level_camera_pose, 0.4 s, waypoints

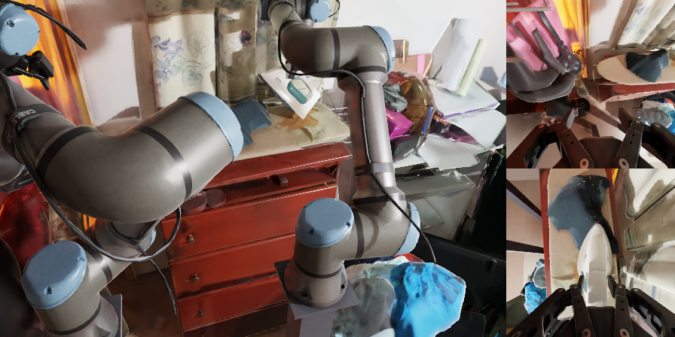R 136 625 1408, -22 97 -5, -22 -1 97, 52. L -515 409 833, -8 89 46, 97 -3 23, 87. Camera 817, 0 61 80, 100 0 0
R534656602478597495478499597052 L371602458492589546597497523087

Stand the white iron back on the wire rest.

R544652607450586511521499598011 L371602458492589546597497523088
